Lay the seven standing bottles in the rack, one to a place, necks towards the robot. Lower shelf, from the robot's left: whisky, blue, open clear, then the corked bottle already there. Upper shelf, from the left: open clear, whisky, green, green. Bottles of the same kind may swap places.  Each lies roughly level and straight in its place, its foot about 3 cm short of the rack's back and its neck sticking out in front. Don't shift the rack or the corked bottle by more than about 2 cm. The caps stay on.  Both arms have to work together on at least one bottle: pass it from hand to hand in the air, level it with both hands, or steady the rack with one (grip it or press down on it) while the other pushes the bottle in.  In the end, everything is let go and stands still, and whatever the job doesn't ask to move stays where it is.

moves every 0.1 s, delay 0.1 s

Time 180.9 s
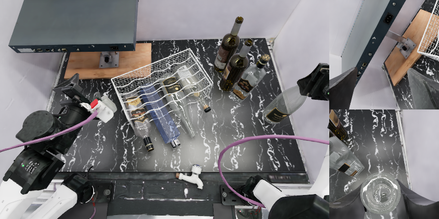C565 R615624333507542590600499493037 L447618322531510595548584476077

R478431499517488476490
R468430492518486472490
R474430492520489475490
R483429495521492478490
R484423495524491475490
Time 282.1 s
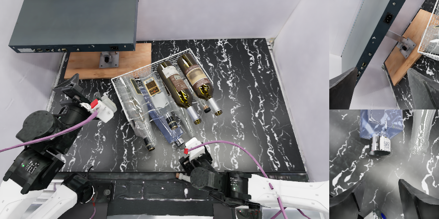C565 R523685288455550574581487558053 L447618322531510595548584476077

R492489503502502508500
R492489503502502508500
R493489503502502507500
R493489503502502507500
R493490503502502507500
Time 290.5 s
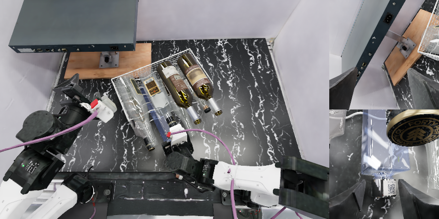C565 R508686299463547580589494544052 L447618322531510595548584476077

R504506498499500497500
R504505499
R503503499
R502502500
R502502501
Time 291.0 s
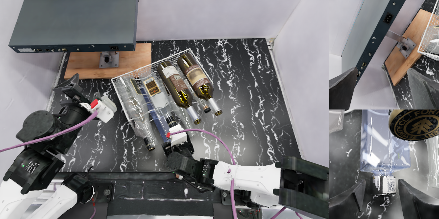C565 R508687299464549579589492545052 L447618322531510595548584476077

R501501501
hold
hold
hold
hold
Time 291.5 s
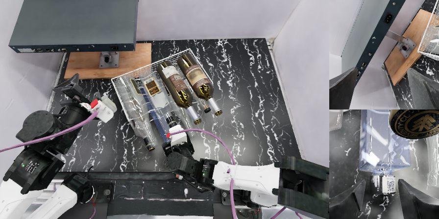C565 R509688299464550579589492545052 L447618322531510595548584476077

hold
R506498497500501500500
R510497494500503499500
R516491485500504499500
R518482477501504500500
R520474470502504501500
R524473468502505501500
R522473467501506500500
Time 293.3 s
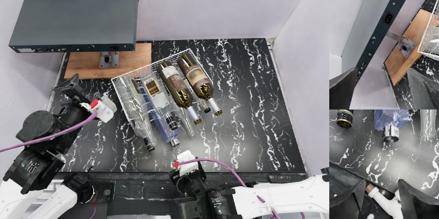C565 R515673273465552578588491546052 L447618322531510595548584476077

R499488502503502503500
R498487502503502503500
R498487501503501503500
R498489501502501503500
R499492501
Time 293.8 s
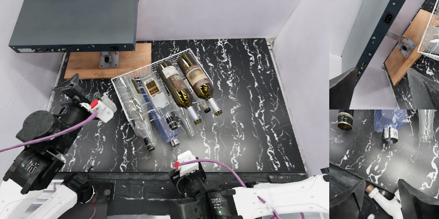C565 R515671274465550579589491546052 L447618322531510595548584476077

R500495501
R500497501
hold
hold
hold
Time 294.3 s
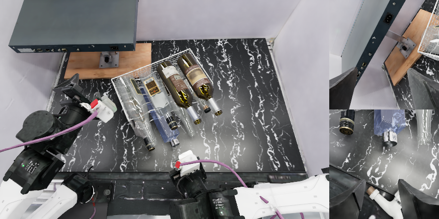C565 R515670274464549580589492545052 L447618322531510595548584476077

hold
hold
R500502502499498499471
R500503503498496498471
R504505511496492497478
R509509518494490496500
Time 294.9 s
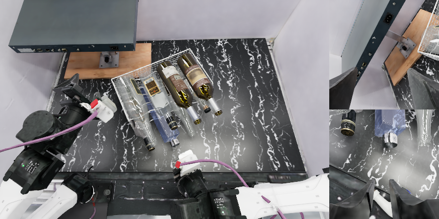C565 R514668275463548579588493546024 L447618322531510595548584476077

R516514527493487496500
R516514530493484497500
R509513523494483498500
R506512521496481499500
R504512521497479501500
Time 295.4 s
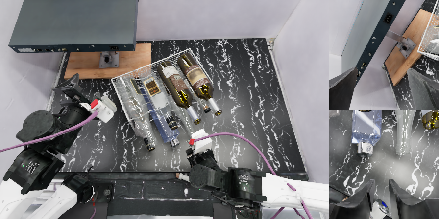C565 R525670288462553576587494548024 L447618322531510595548584476077

R505513519498480501500
R508510522499481503500
R505507520501478505500
R502506515501480505500
R505505516503479506500
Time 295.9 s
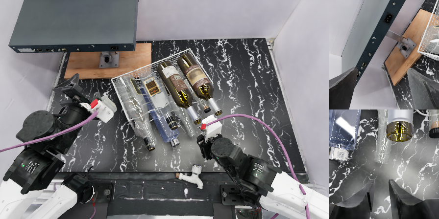C565 R537674301457555572584496554024 L447618322531510595548584476077

R504502516505477507500
R501502513505480506500
R505500515507480506500
R502498515509477507500
R504499515508480507500
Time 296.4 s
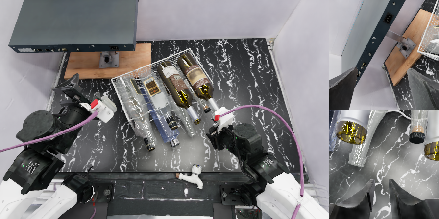C565 R544675308449552569579498561024 L447618322531510595548584476077

R508499518509480507500
R505495518511477508500
R507493519512478508500
R509489525513480509500
R506482529516478510500
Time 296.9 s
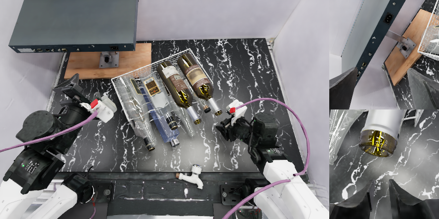C565 R555680316442548566576501565024 L447618322531510595548584476077

R509477536518479510500
R504477528517482508500
R497477530516482509500
R492479533514482510500
R494482539511483511500
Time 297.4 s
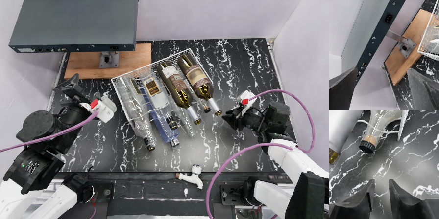C565 R561678328432538563568501573024 L447618322531510595548584476077

R497484532510486509500
R492485525510488507500
R488487519509489506500
R485491517507489506500
R485494514505490506500
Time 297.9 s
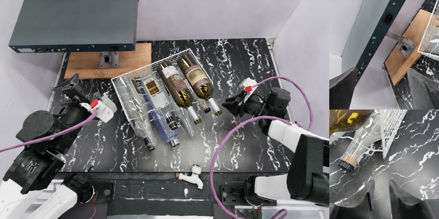C565 R563676341427531560563500577024 L447618322531510595548584476077

R483493511504490506500
R484493508504490506500
R486493504504491506500
R486495502503491505500
R485497500502491505500
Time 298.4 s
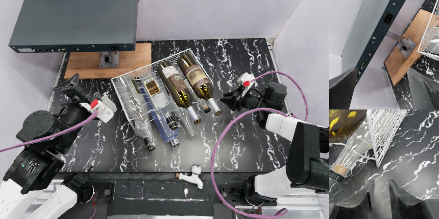C565 R561676346425529559562499579024 L447618322531510595548584476077

R483498501502490505500
R484499501502491504500
R486498500502492504500
R488496498502492504500
R490495498503493504500
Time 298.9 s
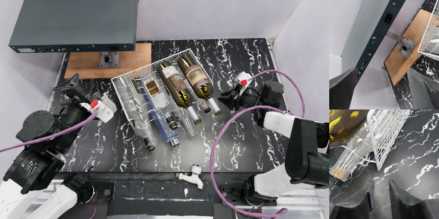C565 R559677348423529557560500580024 L447618322531510595548584476077

R491496498502493504500
R491497497502493504500
R491497496502493504500
R491497496502493504500
R492496496502494504500
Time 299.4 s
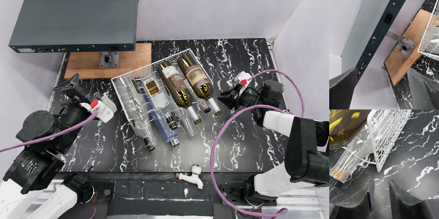C565 R558677348422527556558499581024 L447618322531510595548584476077

R494496497501496503500
R496497498501497502500
R498499498
hold
hold
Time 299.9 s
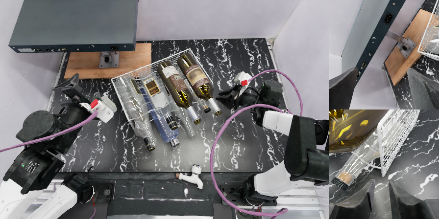C565 R556676347419524553554499584024 L447618322531510595548584476077

R501502500
R501502500
R501502500
R501502500
R501502500
R501502500
R501502500
R499502503499502499500
R497502507499503499500
R493504510499503499500
R490503513
R489502515502503499500
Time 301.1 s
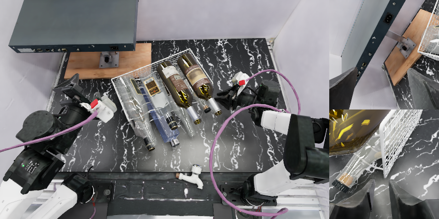C565 R554678348419525552554501584024 L447618322531510595548584476077

R489499516503503499500
R491498515503502500500
R493497514503502500500
R495496512503502500500
R495496509503501499500
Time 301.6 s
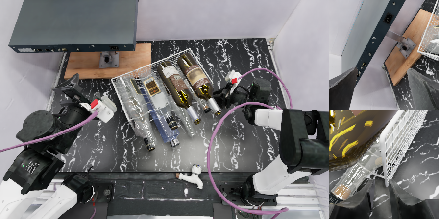C565 R549680351418526552554503584024 L447618322531510595548584476077

R497495508503501499486
R500495508503501499486
R502496507503502499490
R500496504
R500496503
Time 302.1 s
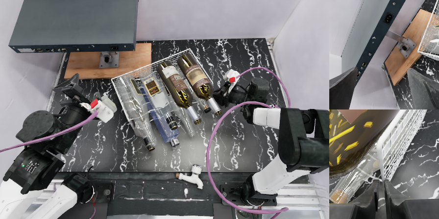C565 R549680352419526553555501583010 L447618322531510595548584476077

R500496503
R500496503502500500491
R500497502501500500491
R499497501501500500495
R499498500
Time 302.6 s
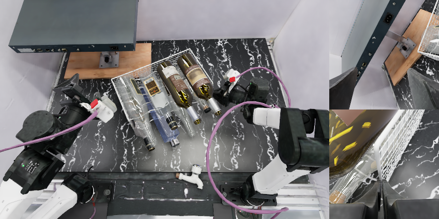C565 R549680353420526554556500583004 L447618322531510595548584476077

R499498500
R499498500
R499498501
R499498501
R499498502
R499498503
R499498503
R499498504
R499498505
R499498506
R499498507
R499498508
R499498508
R499498508
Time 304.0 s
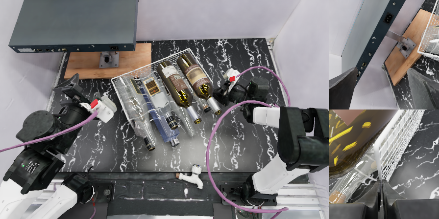C565 R549680353419525553555500583004 L447618322531510595548584476077

R499498508
R500498508
R500498508
R500498509
R500498509
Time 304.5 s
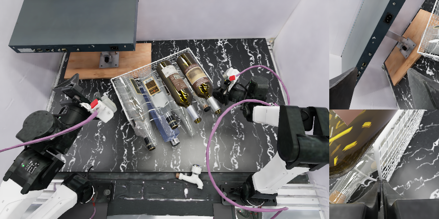C565 R549680354419525553554500584004 L447618322531510595548584476077

R500498509
R500498508
R500498508
R500498508
R500498507
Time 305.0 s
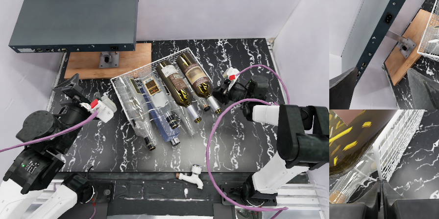C565 R549680355418525552554501584004 L447618322531510595548584476077

R501498507
R501498506
R501498506
R501498505
R501498504
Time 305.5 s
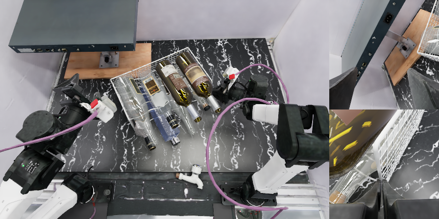C565 R548680355418525552554501584004 L447618322531510595548584476077

R501498504
R501498504
R501498504
R501498503
R501498503
R501498503
R501498503
R501498503
R501498503
R501498503501501500518
R501498503501501500518
R502498500501500500516
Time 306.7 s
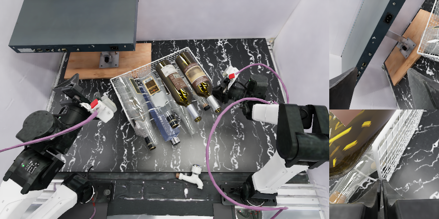C565 R548679356419525553555500584012 L447618322531510595548584476077

R505504491499499500500
R511508484497498500500
R515507481497498500500
R520505475496497500500
R526503470496497500500
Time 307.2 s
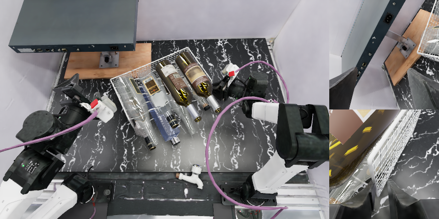C565 R549677358418523553554498584020 L447618322531510595548584476077

R532500465496498500500
R532497464497498500500
R522500465496496501500
R516503465495495502500
R512506466494495502500
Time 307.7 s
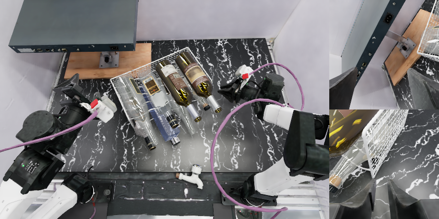C565 R559673353420524555555495583020 L447618322531510595548584476077

R512506467494496502500
R511505469495497503500
R509504470495496503500
R506506472495496503500
R506505474495497503500
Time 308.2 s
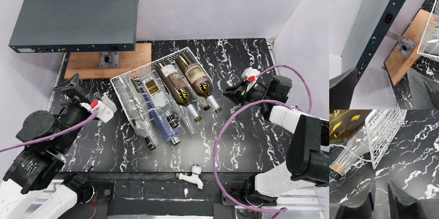C565 R564673350420525554555495583020 L447618322531510595548584476077

R506503477496498503500
R508500479497499503500
R506500480497499503500
R503501480497498504500
R500502481496498504500
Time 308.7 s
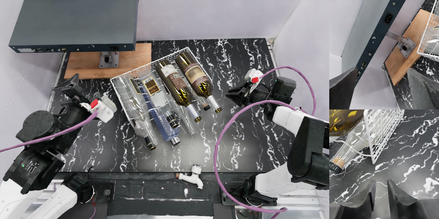C565 R566673349421526555556496583020 L447618322531510595548584476077

R500503481496497504500
R500503481496498504500
R500503481496498504500
R499503483497498503500
R498503486497498502500
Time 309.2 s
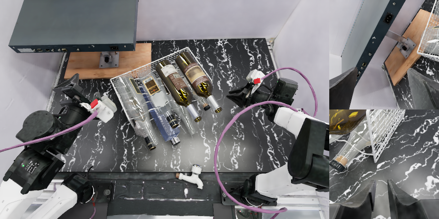C565 R567672347420525555556498583020 L447618322531510595548584476077

R497503492498498502500
R499502496
R500502499
hold
hold
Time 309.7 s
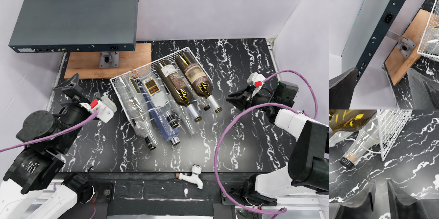C565 R566673344419524553554501584020 L447618322531510595548584476077

hold
hold
hold
hold
hold
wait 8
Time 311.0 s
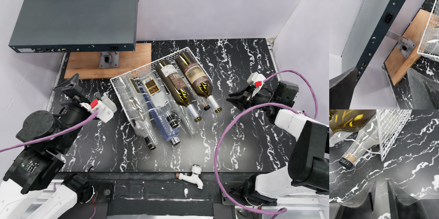C565 R566673344419524553554500584020 L447618322531510595548584476077

hold
hold
hold
hold
hold
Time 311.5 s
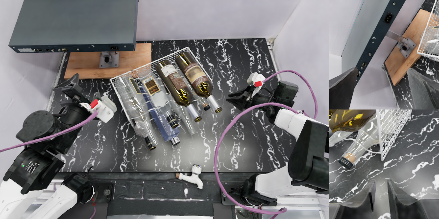C565 R566673344419524553554500584020 L447618322531510595548584476077

done
